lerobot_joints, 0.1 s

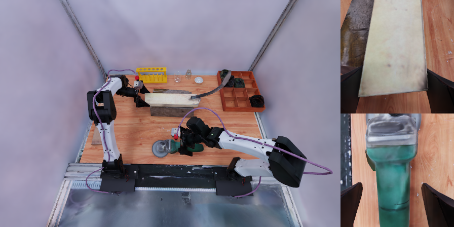R joints 53 74 35 -12 -26 -27, 136 -30 79, -1 72 -69, 100 0 -1, 87. L joints 3 130 103 -72 73 99, 424 171 117, -1 -96 -29, -100 0 1, 85. Camera -116 13 857, 51 2 -86, 2 -100 -2
{"right_j1.pos": 52.7, "right_j2.pos": 73.5, "right_j3.pos": 35.2, "right_j4.pos": -11.7, "right_j5.pos": -26.4, "right_j6.pos": -27.0, "right_grip.pos": 100, "left_j1.pos": 2.5, "left_j2.pos": 129.6, "left_j3.pos": 102.9, "left_j4.pos": -71.8, "left_j5.pos": 72.7, "left_j6.pos": 99.0, "left_grip.pos": 97}

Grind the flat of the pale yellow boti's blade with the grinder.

{"right_j1.pos": 52.6, "right_j2.pos": 76.3, "right_j3.pos": 30.1, "right_j4.pos": -2.8, "right_j5.pos": -26.5, "right_j6.pos": -27.0, "right_grip.pos": 100, "left_j1.pos": 2.5, "left_j2.pos": 129.7, "left_j3.pos": 103.2, "left_j4.pos": -71.6, "left_j5.pos": 71.8, "left_j6.pos": 99.3, "left_grip.pos": 50}
